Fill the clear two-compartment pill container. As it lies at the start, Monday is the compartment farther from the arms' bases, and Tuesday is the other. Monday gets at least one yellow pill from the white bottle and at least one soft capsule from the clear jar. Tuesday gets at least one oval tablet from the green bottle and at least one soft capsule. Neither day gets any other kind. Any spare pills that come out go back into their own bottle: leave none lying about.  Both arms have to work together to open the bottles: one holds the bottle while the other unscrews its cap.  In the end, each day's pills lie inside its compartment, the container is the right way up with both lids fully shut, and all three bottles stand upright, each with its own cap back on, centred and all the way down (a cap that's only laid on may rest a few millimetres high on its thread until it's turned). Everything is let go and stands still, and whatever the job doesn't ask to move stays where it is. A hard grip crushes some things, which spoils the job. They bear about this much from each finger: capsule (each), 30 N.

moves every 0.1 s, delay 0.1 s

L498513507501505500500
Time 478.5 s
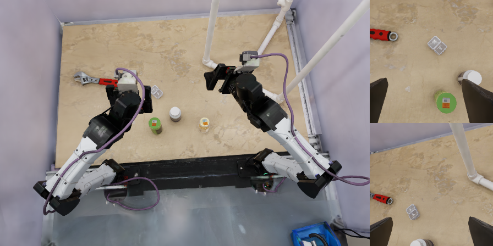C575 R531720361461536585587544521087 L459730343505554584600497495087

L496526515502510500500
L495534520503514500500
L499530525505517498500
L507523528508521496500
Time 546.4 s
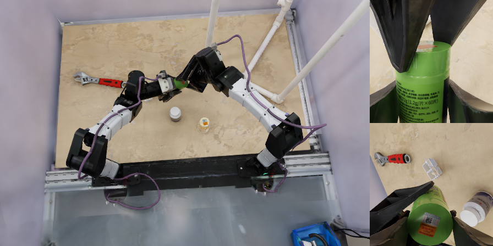C575 R501750366445573541569567473049 L498758365591525534529521407049

R499502501496506499490 L496503503
R499502501497505500490 L496503503
R500503502497505500490 L497503504503499501490
R500503502497504501490 L497503504503498501490
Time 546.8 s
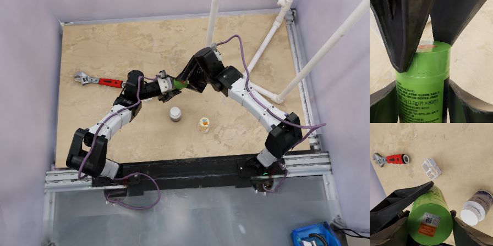C575 R501750365447574541570566471049 L498758365591524533529520406049

R501502502498504501490 L498502505503498501490
R501500503499503501490 L498500505503498501490
R501499503 L498499506503498501490
R501499503 L499499506503498501490
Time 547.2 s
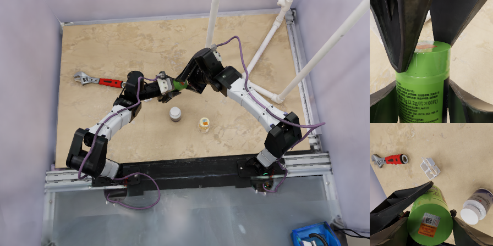C575 R500751365448575541569565469049 L498759365591525533528520406049

R501499503 L499499505503498501490
R501499502 L499499504
L499499503
L500500502
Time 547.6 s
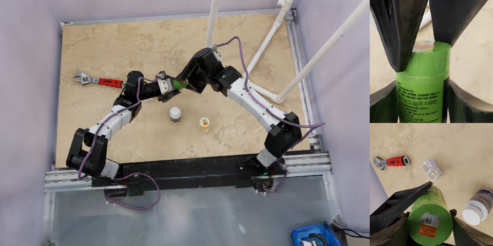C575 R500751366448575542568566467049 L498758365591524534529523407049

hold
R500501497
R500501497
R500501497
R500501497
R500501497 L498504499
R500501497 L496506499
R501501497 L494508499
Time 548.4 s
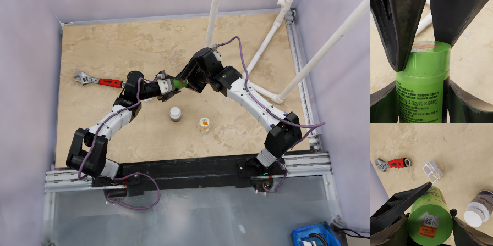C575 R500751366448574543567566467049 L498758366590524535529525408049

R501501497 L492510498
R501501498 L490512498
R501501498 L490514497496501500490
R501501498 L490514497496501501490
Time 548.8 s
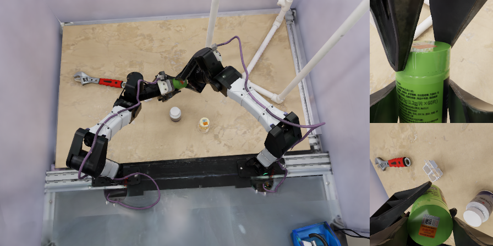C575 R500751366448574542568566468049 L498758366591522536530527408049

R501501498 L490514498495500501490
R501502498 L490514498495500501490
R502502498 L490514498494500501490
R502502499 L490514498494500502490
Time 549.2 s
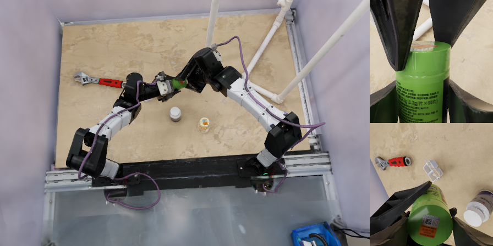C575 R500751366447574542568566468049 L497758366591521536530528409049

R502501499 L490514498494500502490
R502501499 L491514498494500502490
R503501499 L492514498494500502490
R503501499 L493514498494499502490
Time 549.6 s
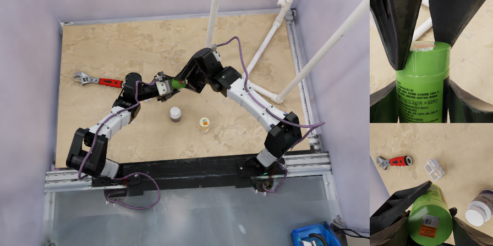C575 R499750366447573542567567467049 L497758366591521535529528408049

R504502500 L494514498494499502490
R504502500 L495514498493498502490
R504502500 L495514498493498502490
R504502500 L495514498493498502490
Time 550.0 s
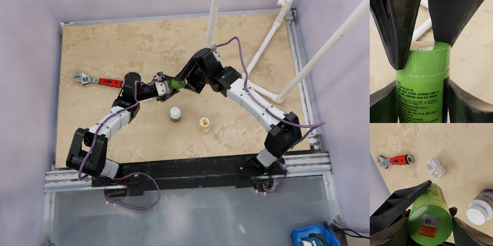C575 R499750365446573541566567467049 L496758366592520533527528408049

R504502500 L495514498493498502490
R504502500 L495514498493498502490
R504502500 L495514498493498502490
R504502500 L495514498493498502490
R504502500 L495514498493498502490
R504502500 L495514499493498502538
R504502500 L495514499493498502538
R504502500 L496514499493498502536
R497496503 L505504495497501501500
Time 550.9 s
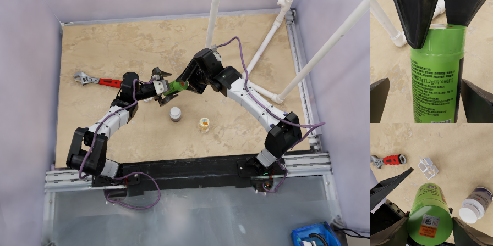C575 R502753365450577539570563466049 L492763367589525537532523408086

R493492504502501504490 L510494494
R492491504502501504490 L510491495502503498500
R492492504502501504490 L509490497503502498500
R493492505502501504490 L494487494503501498500
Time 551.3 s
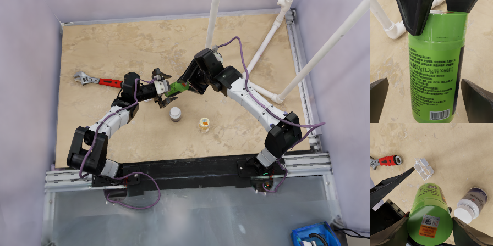C575 R502753365450577539571563467049 L493764366590527535530522407086

R494492505502502504490 L481485490503501498500
R495493505502501504490 L470484484503501498500
R496494503501501503490 L464486480
R498496502 L463489479
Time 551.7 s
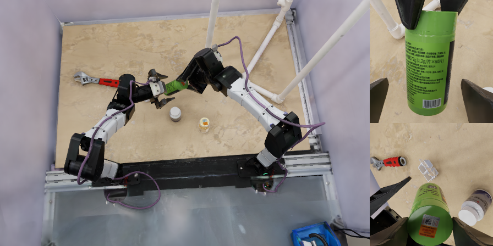C575 R501752366449575541569565467049 L488760364589524538532524408086

R499498500 L463493478499503500500
L463495491498500500500
L464498502497496500500
L467499512497494499500
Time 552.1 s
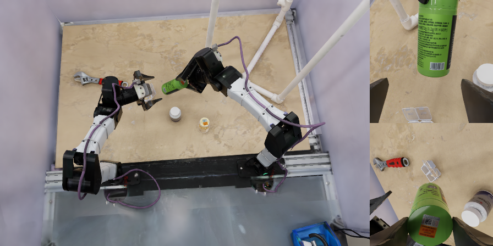C575 R501751366448575542568566467049 L474756362587524542537525410086

L467496520498493499500
L467492526500492499500
L466490530501490499500
L466490530501490499500
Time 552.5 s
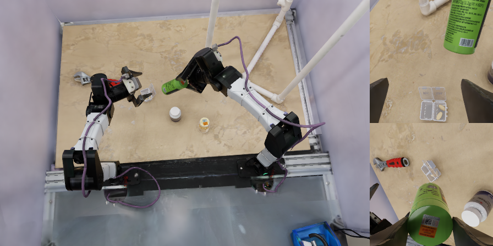C575 R501751366448575542568566467049 L463756369582525552547523415086

L465490531501489499500
L463488534501488499500
R486494501502496494490 L473490525501491499500
R473488502504492489490 L484491516501494499500
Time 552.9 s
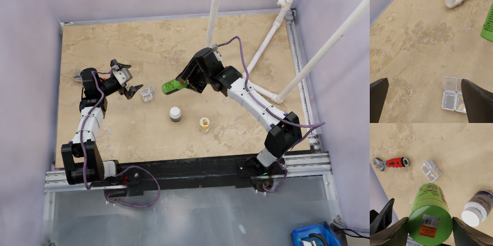C575 R501751366448575542568566467049 L453755377576525560556522420086

R468488502504491488490 L493493508501497499500
R468503491504489482490 L496493506
R474520481502488476490 L496493506
R484523483501491477490 L496493506
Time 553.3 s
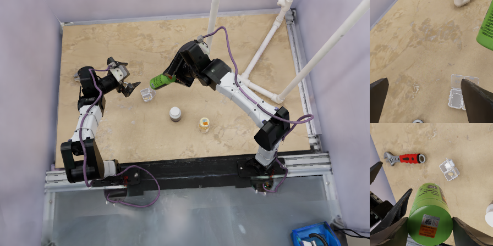C575 R488742367448574543573565478049 L452755378575525561557522421086

R486526478502490477490 L496494506
R491530474503491476490 L497495505
R491528475504492478490 L498498502
R486529470504490478490 L499500501
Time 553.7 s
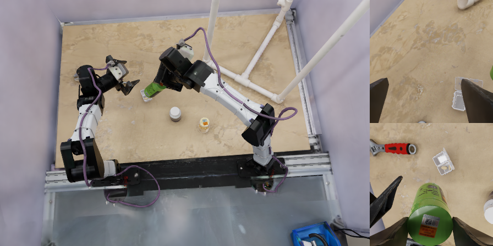C575 R479746361455580541584553488049 L451753379575524562558523422086

R486531469504490477490
R489529475505491478490
R489530473506490477490
R490531471506490475490
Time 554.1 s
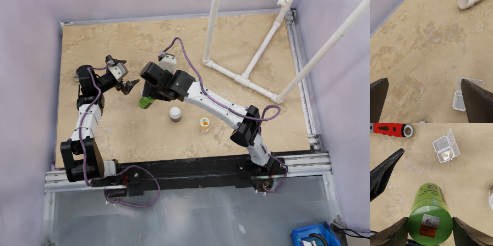C575 R470750351462583540591542499049 L451754379574524562558523422086

R493528474506491477490
R501534471506490475490
R512540468507489472490
R517533477506491475490
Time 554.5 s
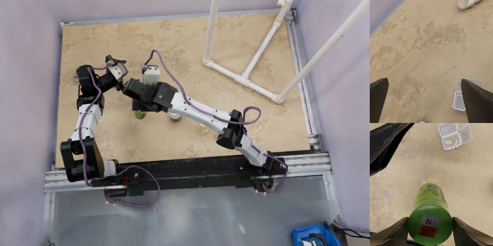C575 R464757341471586541596526512049 L451754379574524562558523422086

R520534480507491477490
R524533484507492480490
R528534486507492480490
R523522489506493485490
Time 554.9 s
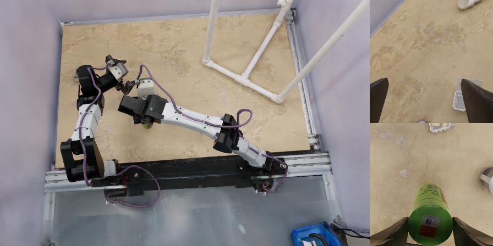C575 R468770333485590541598507520049 L451754379574524562558523422086

R513507495507495493490
R508501501507497498490
R509503503506498498490
R508505503505498497490
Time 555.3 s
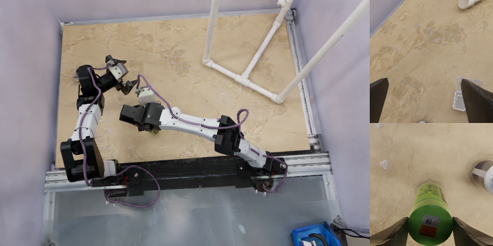C575 R469774331487589543597503523049 L451754379574524562558523422086

R508504502504498497490
R508503502504498496490
R509504502504498496490
R510501501504498496490
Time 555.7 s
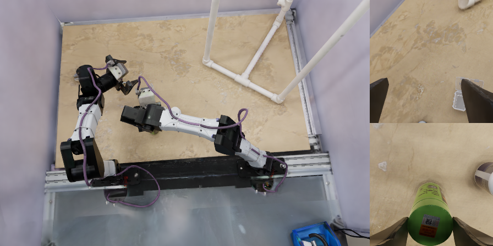C575 R469777332486589543597504523049 L451754379574524562558523422086

R511504501504498496490
R511503501504498496490
R511503501504498495490
R511503501503498495490
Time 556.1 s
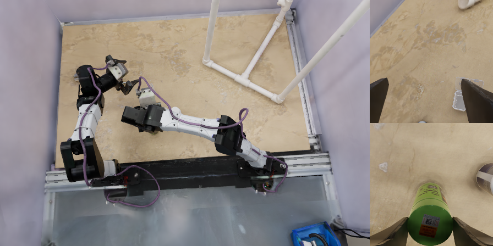C575 R469777332485589544597505523049 L451754379574524562558523422086

R511503501503498494490
R511503501503498494490
R511503501503498495490
R511503501503498495490
R511503501503499495490
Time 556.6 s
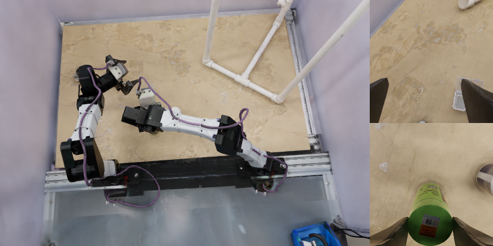C575 R469777332484588544597505524049 L451754379574524562558523422086

R510503501503499494490
R509503501502500495490
R508503500500500495490
R506503499499500497490
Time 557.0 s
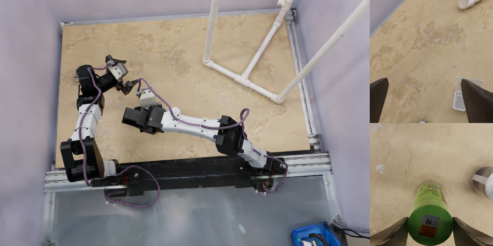C575 R470777332486587547597502525049 L451754379574524562558523422086

R505503498
R503503499
R503503499
R503503499
R503503499
R503503499
R503503499
R503503499
R502503499
R502503499
R502502499
R502502499
R502502498499500499531
R502502498499500499531
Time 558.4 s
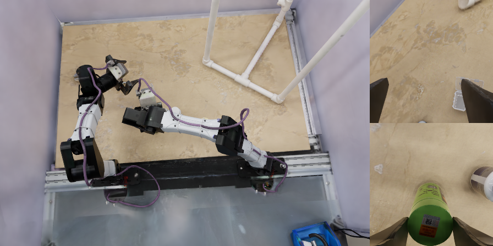C575 R470777332486587547597502525049 L451754379574524562558523422086

R502502498499500499529
R493499501
R487496503501500506500
R486496503501500506500
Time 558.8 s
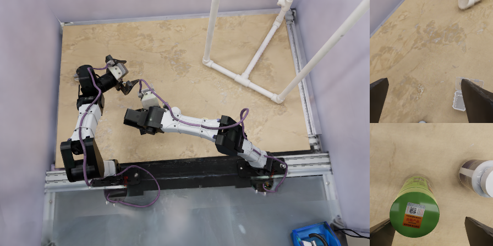C575 R475779331493589545597495526079 L451754379574524562558523422086

R487496503501500506500
R488496502501500506500
R490497502501500504500
R493488501501500503500
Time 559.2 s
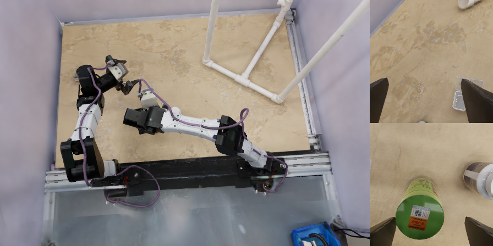C575 R472778332489588546597499526079 L451754379574524562558522422086

R496480501
R499469500
R505464498
R517469498496505496500
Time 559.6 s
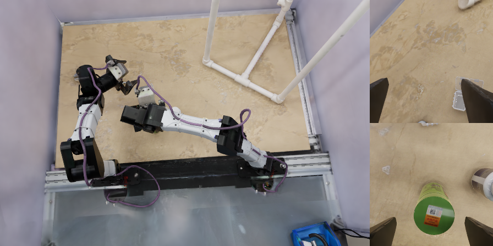C575 R468771333484587547597504525079 L451754379574524562558522422086

R527477499493510495500
R538490500489516495500
R543498501487521496500
R545500503486525498500
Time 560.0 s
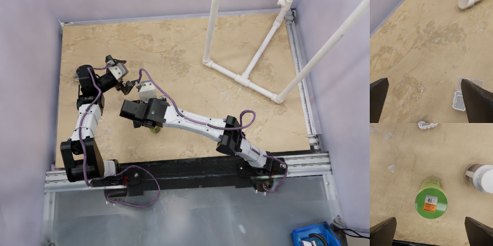C575 R472764334487589544598506517079 L451754379574524562558522422086

R546496501486526500500
R544488499487526502500
R542482498488526504500
R539483497489525504495 L514500493500504500500
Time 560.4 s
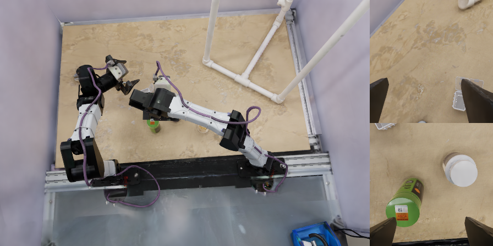C575 R483765337496594535600507493079 L451754379574524562558522422086

R538487496489524503495 L528500487500509500500
R533490495490520502500 L535500484500511500500
R531491495490519502500 L542500479500513500500
R529492495490519502500 L543499477501513500500
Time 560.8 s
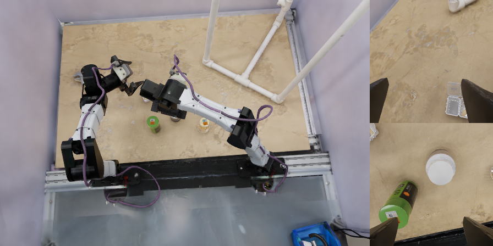C575 R489763339498596528596509475074 L457754378578525557553522418086

R528492494490518501500 L540498476501513500500
R525493496489520501500 L527499481501509500500
R523495498488522502500 L513501486501505500500
R516500499487525502500 L505503490
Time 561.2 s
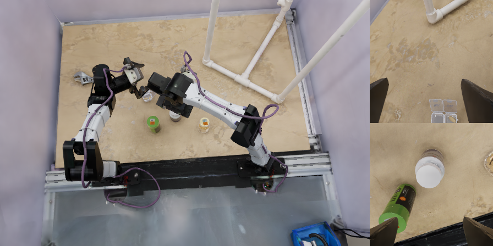C575 R494763341499598520590510457074 L469753374584524548544522413086

R511504501486526502500 L503503491
R502508500486525501495 L503502491
R496511500486523501495 L503501491
R494513500487520500500 L503500492
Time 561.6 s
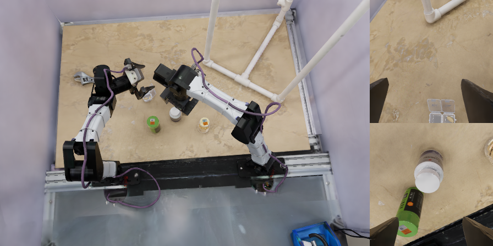C575 R494765344497599511578509438070 L469754372584525548544521413086

R498513497489516499500 L502498496
R502510496492512498500 L502499498
R504508495493510498500
R504509496494508498500
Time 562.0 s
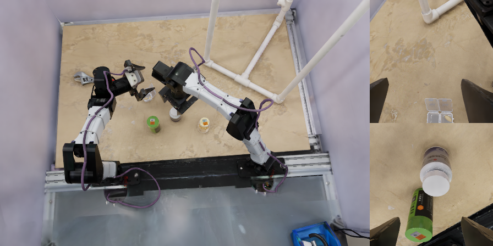C575 R492768345496600505571506429070 L469754371585524547543522412086

R504511497494508497500
R504514497495507497500
R504515497495507497500
R504512496495506497500
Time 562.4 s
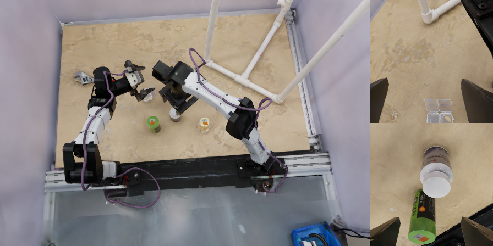C575 R492770345497600503568505427070 L469754371585524547543523412086

R505509496495505497500
R506508495496504497500
R507506496496504497500
R507505495496503497500
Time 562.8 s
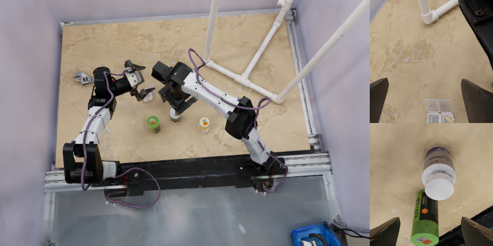C575 R491771346496600503567505426070 L469753371585524547542523412086

R508505495496503497500
R508505495497503497500
R507504495497502497500
R505501496498501498500
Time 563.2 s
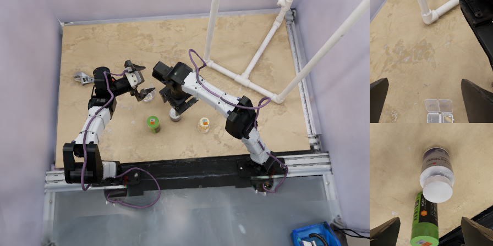C575 R492772345497600501565503424070 L469753371585524547542523412086

R503498498
R502498498
R501498499
R501498500
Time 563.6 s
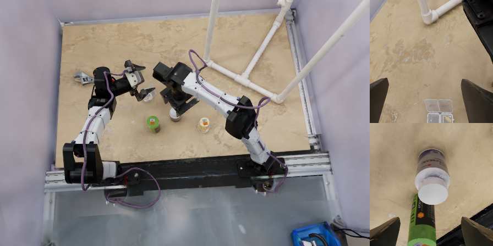C575 R493773344499600500565500424070 L469753371585524547542523412086

R500498500
R499498500
R499498501
R499498501
R499498501
R499498501
R499498501
R499498501
R500507501
R501514500
R501516500
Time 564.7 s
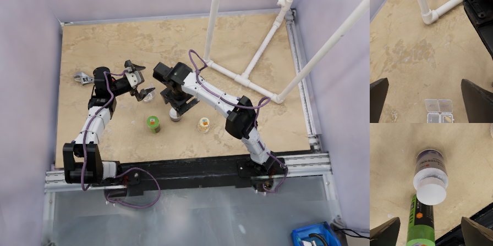C575 R493773344499600499565500424070 L469753371585524547542523412086

R500516501
R497511503502500503500
R497510504503500503500
R497509503503500503500
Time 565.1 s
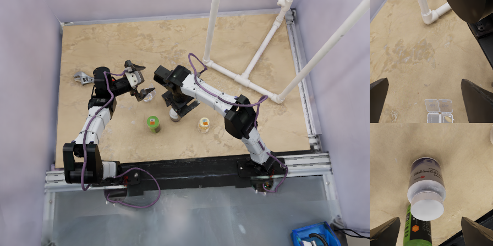C575 R494780344502600497564497424070 L469753371585524547542523412086

R497506503503500503500
R497505502502500503500
R497504502502500503500
R498505502502500503500
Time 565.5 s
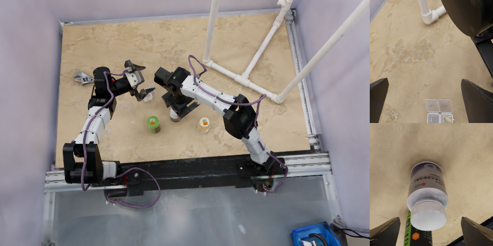C575 R494783344501600498564498424070 L469753371585524547542523412086

R498504501502500503500
R498501501502500503500
R498498502502500503500
R498496502502500503500
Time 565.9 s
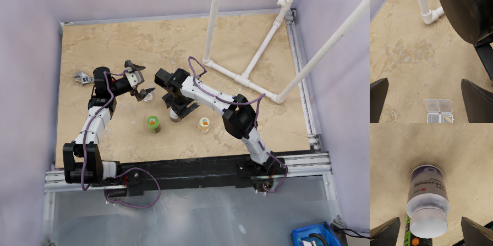C575 R494784344501600498564498423070 L469753371585524547542523412086

R499496501502500502500
R499497501502500502500
R499497501
R499497501
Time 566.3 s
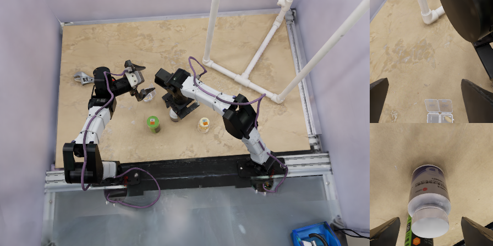C575 R494784344500600499564499423070 L469754371585524547542523412086

R499498501
hold
hold
hold
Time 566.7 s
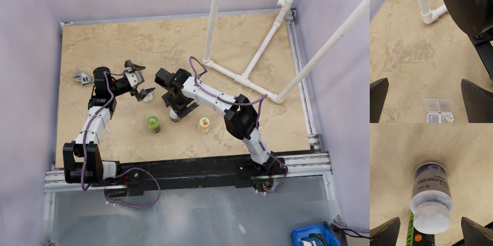C575 R493783344499600500564501423070 L469754371585524547542523412086

hold
R501500499500500500460
R501500499500500500460
R500500500500500500460
R500499500500500500462
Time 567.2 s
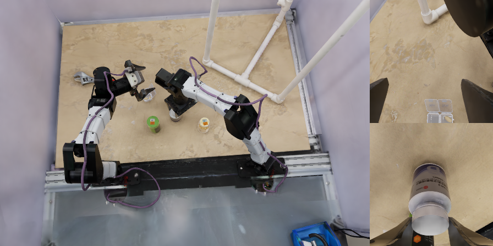C575 R493784344499600499564500423039 L469754371585524547542523412086

R499499500500500500463
R499499500500500500463
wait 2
R500485502500500502490
R501471504500500504490
R503463510499501511490
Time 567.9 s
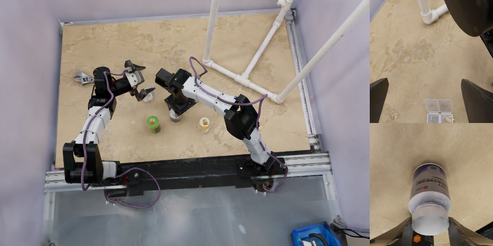C575 R493783344498600500564501423038 L469754371585524547542523412086

R506460515498501517490
R509465515498500520490 L505499486499504500500
R507473514498499520490 L511498472500508500500
R501483509497497518490 L514497463500510500500
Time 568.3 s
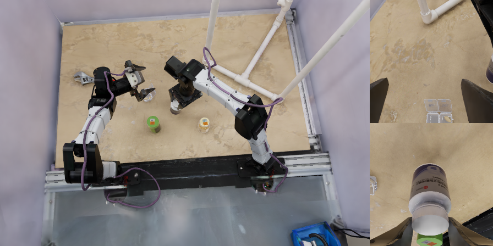C575 R497771350485599499560509420038 L470754371585524546542522412086

R496484511498497520490 L522494462502511500500
R496481513498497523490 L527493468502511500500
R498475516498498526490 L522497479502509500500
R498470519499498528490 L511499488501505500500
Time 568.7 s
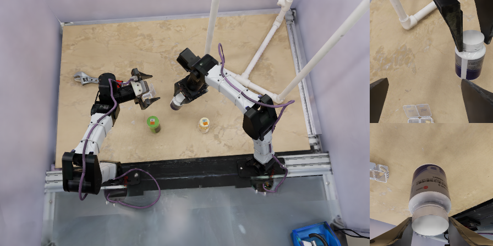C575 R499766354466594496555516418038 L478754360590525536531522407086

R496470518500497528490 L501498495
R494474513500496526490 L498496497
R493477510500496523490 L498496498
R492483505501495517490 L498496498
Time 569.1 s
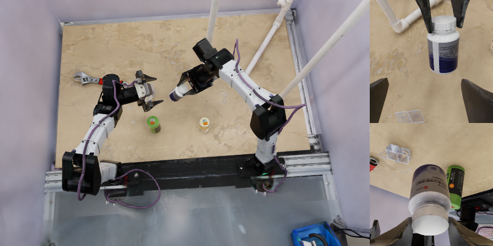C575 R501760360449586496549525416038 L479754359590525535530521407086

R492484504501496515490 L499496498
R493485503502496514490 L499496498
R495486504501497513490 L499498499
R496486506502497513490
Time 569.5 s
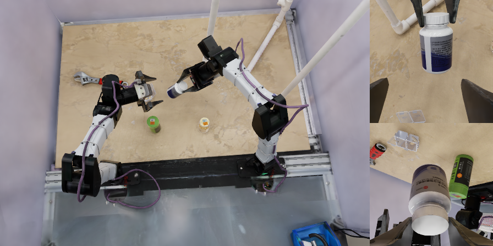C575 R500756362439579495546530416038 L479753359590524535530523407086

R496486506502497513490
R496486505502497513490
R496487504502497512490
R495489502502497510490
